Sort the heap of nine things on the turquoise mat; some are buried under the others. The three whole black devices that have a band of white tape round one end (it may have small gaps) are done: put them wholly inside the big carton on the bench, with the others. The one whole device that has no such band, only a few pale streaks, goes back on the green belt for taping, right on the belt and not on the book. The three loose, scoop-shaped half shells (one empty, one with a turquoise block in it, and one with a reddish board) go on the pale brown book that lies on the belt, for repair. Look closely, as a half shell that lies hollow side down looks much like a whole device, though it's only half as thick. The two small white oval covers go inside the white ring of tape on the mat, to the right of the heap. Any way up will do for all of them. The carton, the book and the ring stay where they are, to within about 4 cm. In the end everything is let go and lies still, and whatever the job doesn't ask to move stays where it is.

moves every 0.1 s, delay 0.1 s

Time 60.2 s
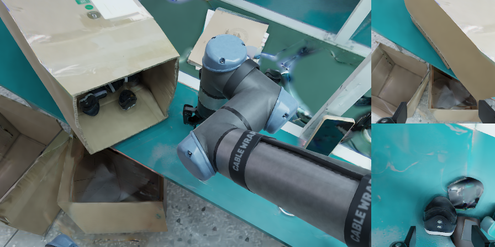C562 R522673337500600500599500485070 L402586314496588547600502506088

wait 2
R500505500500500498500
R499511500499500497500
R499516500499500495500
R498519500499500494500
R499519500499500495500
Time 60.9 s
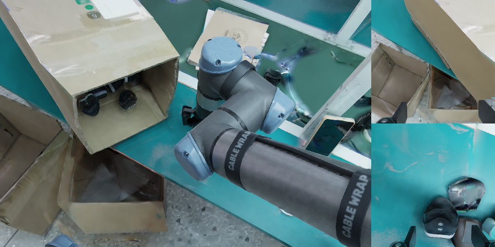C562 R521676337502600500599498485070 L402586314496588547600502506088

R499518499499500495500
R500517499500500497500
R500515500
R500514500
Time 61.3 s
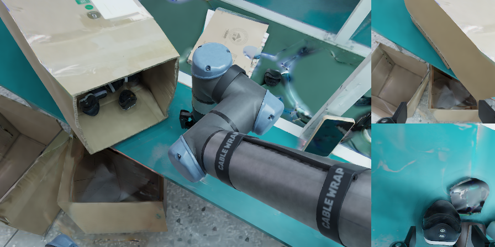C562 R521680337506600499599494485070 L402586314496588547600502506088

R501514499
R501513499
R501512499
R501509499500500500460
